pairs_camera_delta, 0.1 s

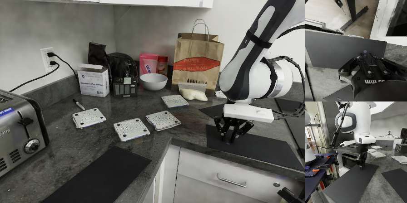R 286 141 685, -3 89 45, -98 -12 17, 29. Camera 447, 3 -89 -46

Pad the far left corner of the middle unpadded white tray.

position x=+3 y=-4 z=+4 rotation rx=+0.7 ry=+0.1 rz=-0.2 grip=-1
